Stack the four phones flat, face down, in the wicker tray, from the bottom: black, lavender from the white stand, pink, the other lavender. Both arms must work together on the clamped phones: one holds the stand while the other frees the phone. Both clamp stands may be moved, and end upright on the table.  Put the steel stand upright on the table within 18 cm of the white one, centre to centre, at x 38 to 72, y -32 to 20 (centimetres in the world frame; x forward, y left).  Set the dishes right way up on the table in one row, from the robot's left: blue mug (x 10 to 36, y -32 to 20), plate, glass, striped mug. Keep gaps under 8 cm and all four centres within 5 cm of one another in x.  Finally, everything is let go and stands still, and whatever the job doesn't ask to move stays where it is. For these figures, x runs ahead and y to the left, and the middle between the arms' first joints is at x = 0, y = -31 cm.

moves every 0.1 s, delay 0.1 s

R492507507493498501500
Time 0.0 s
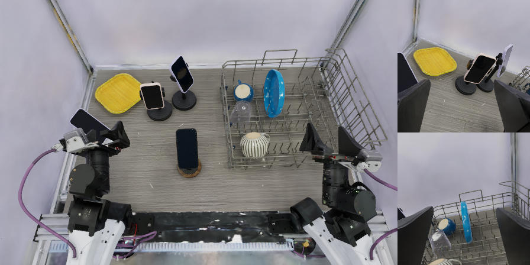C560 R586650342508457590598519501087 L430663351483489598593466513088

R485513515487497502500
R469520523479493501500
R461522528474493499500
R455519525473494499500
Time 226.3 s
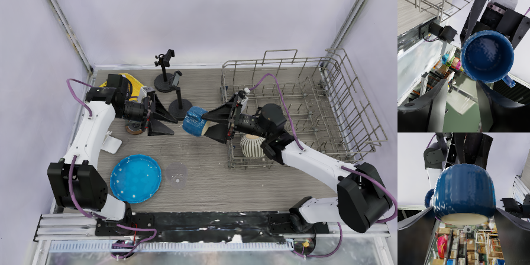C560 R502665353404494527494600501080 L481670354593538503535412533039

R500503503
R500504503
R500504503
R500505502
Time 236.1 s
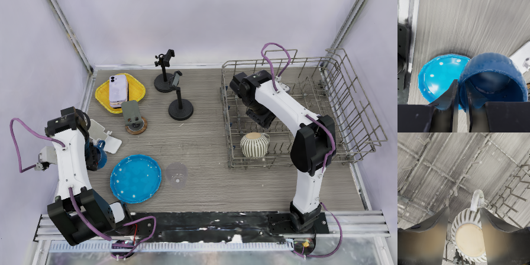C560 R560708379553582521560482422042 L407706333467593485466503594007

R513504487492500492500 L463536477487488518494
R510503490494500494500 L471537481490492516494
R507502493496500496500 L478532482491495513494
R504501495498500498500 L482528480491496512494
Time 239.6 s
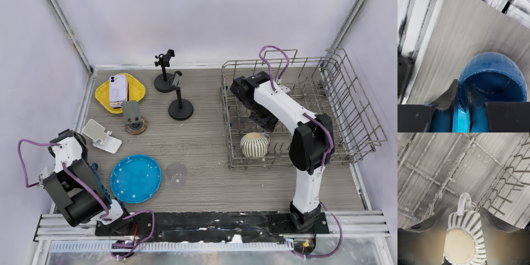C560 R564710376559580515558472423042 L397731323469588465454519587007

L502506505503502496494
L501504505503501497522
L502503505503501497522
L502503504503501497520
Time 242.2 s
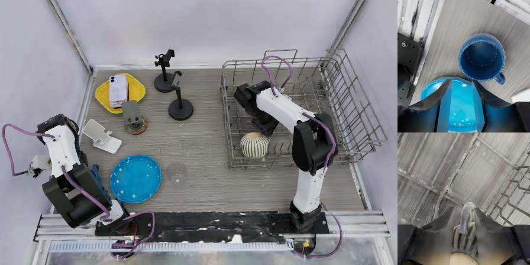C560 R567720376557581514554476420024 L398714327472590467456518588027

R505509496497499498500 L502493503
R505508496497498498500 L501493503
R505508496497498498500 L501494503
R505508495496498498500 L500496502
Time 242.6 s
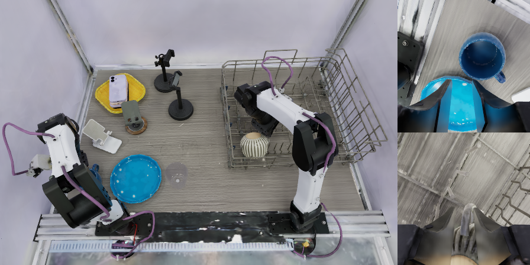C560 R567721376557581514554476419024 L399713328472590468456518588027

R505507495496498498500 L500498501
R505506496497499498500
R503504497
R502503499
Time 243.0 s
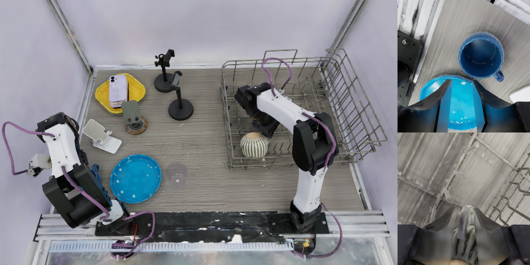C560 R568722375557581513555474420024 L399712328472590468455517588027

hold
hold
hold
R501501500500500499476
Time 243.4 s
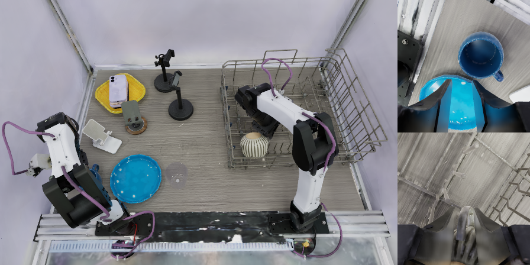C560 R568722375557581513555473421024 L399712328472590468455517588027

R501501500500500499476
R501501500499500499485
R502500498499500499488
R502500498499500499488
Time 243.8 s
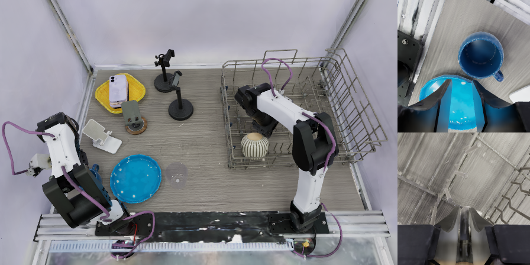C560 R567722375557581513555475420012 L399712328472590468455517588027

R502500498499500499488
R503492497497500498490
R504483495496500497490
R503471497497500497490
R503460500498500498490
R502453503503499499490
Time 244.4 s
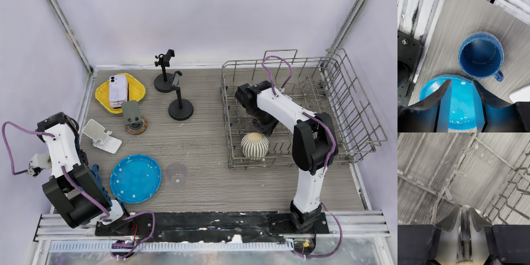C560 R567719375557581513555474421012 L399712328472590468455517588027

R500449505508499501490
R499446508513497503490
R499440512519494505490
R501434518524489508490 L514498506504505494500
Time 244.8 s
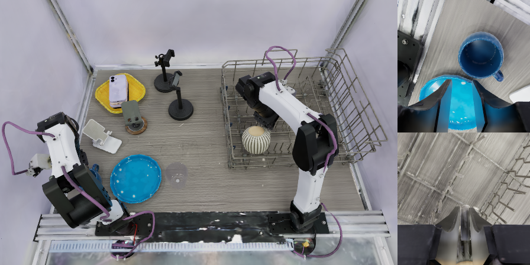C560 R567708378556581518556479420012 L399712328472590468455517588027

R503431524527485508490 L527496512507511489500
R505433528528482507490 L542492519512518483500
R507439529527481505490 L551488522514522480500
R502446525526480504490 L555486521515524479500
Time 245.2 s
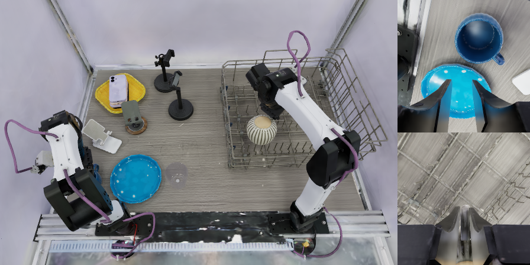C560 R569693381548579539566497425012 L405711332477595477465514593027

R497447522526480504490 L556485520515525478500
R490446519527479505490 L557485517515526478505
R486443517528478506490 L556483516515526477505
R480443514529477507490 L556482516515526478505
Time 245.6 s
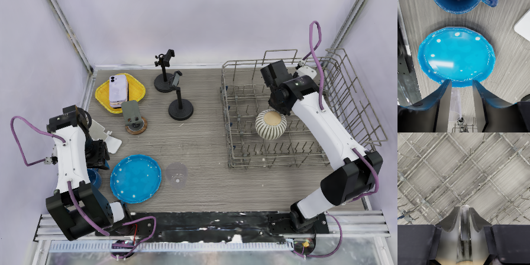C560 R572682383539569561579509439012 L422706339494600499493501600031

R475443512529477508490 L555480516516526478500
R470444510529476509490 L554479516516526478500
R467444508530475509490 L553478516517526478500
R461445506530474509490 L552476518518526478500
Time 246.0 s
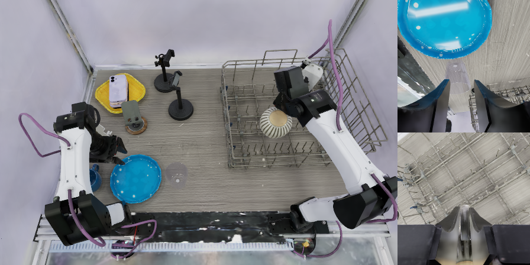C560 R570675381527560575587518454012 L435702342512599510513489599033

R456444503530472510490 L552475518519527477500
R452443502530472510490 L551473518520527477505
R451443500531472511490 L550471518520526477505
R449443497531471511490 L549470517520526477505
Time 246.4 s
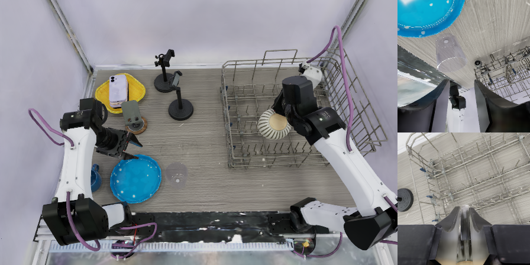C560 R564670378509549586594524476012 L449696345534592518532471590035

R449442495531471512490 L549469517520526476500
R448440493532471513490 L547469516520527476500
R448438491533471513490 L547469515520527476500
R447438487533470513490 L546467514521527475500
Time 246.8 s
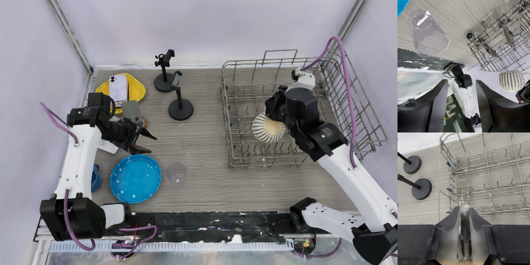C560 R553667374486536592596528504012 L463688349558579521545448573038

R448436485533470513490 L545466513521527475500
R449434482534470514490 L544465512521527474500
R450433479534470514490 L543465511521527474500
R451432476535470515490 L542465508521527473500
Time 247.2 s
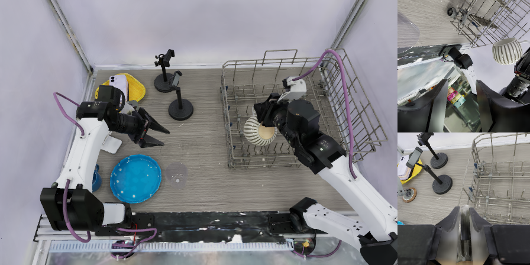C560 R545665370467524591592528526012 L474681351574565517547432556038

R452430473536471515490 L541466506521527473500
R455429471537471515490 L539466504520526473500
R458427468538472515490 L538467503520526474500
R462425466539472515490 L535473503517522477500
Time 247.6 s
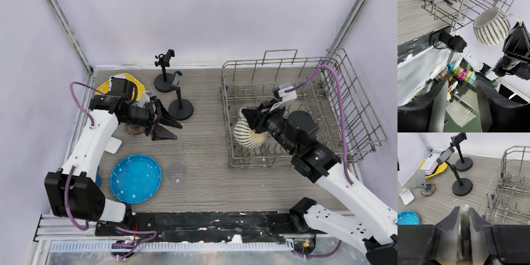C560 R534664365447510584583525549012 L485675353588547506542416534038

R464424463540473516490 L534478504515518480500
R467425461540474516490 L530486503511512486500
R471426459540475516490 L528491503507507490500
R477432463536479515490 L523497499503505493500
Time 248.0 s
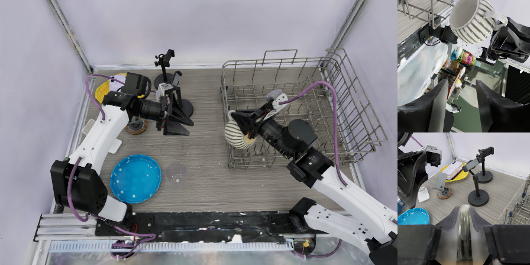C560 R524660359430493571570515570012 L495670353594535497535408516038

R482438467532482514490 L519503496500504494500
R488442473526486514490 L511505496498503496500
R492445477522489513490 L506503498499502496500
R495446480519491513490 L503500500500501497500
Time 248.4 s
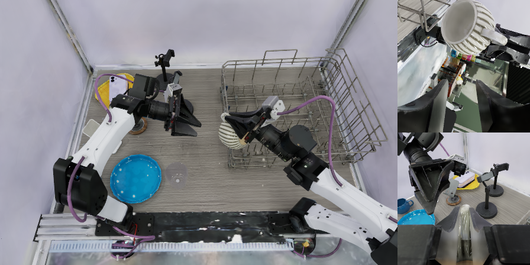C560 R521658356424484563563508577012 L499671352594533495533407516038

R495448481518492513490 L502500499500501497500
R496450481517492512490 L502501498500502497500
R496451482517492512490 L501501498500502497500
R497453484516493512490 L501500497500502497500
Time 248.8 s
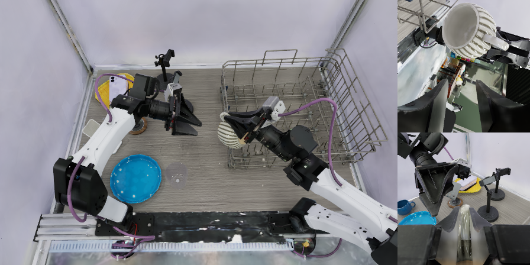C560 R520656355423481561561506579012 L500671353595532495532407516038

R500456487514495511490 L501499497500502497500
R502461491512497510490 L501498497
R503467494510499509490 L501497498
R504471496508500508490 L500497498
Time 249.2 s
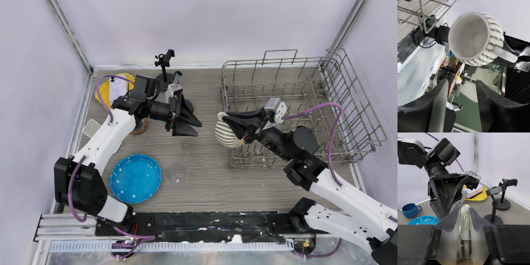C560 R518651352420474555556503583012 L500672353595530494531406515038

R504476498506501506490 L500498499
R504483499504501504490
R503492500502501502490
hold
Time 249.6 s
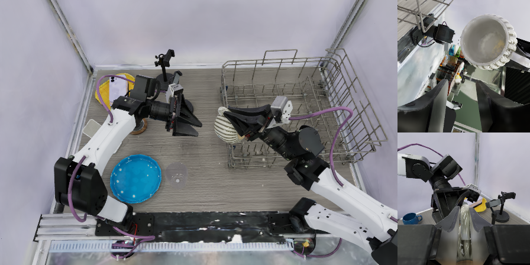C560 R519644351422466552555501583012 L500671353595529493530406515038

R500504501
R500505501
R500505501
R500505501
R500505502
R500506502
R500506502
R500506502
R500506502
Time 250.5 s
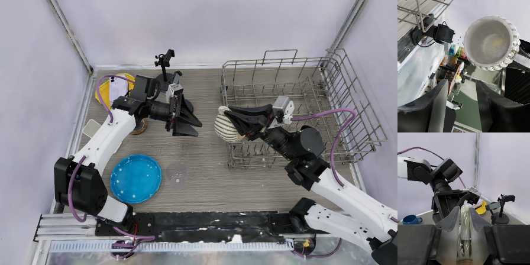C560 R519643351422465552555501583012 L500671352595529493530406515038

R500505502
R500504501
R500503501
R500503501
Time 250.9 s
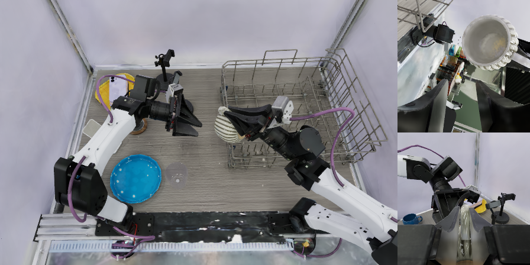C560 R519644351422466552555501583012 L500671352595529493530406515038

R500502501
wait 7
L503499504503498500500
L505498508506495499500
L508499510509493499500
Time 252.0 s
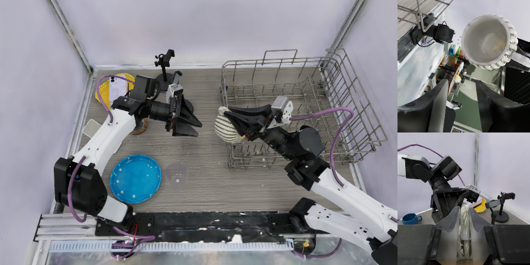C560 R519645351422466552555501583012 L500671352595529494530406515038

L509502511512492498500
L510507510511492498500
L511509511511491498500
L511510512511491498500
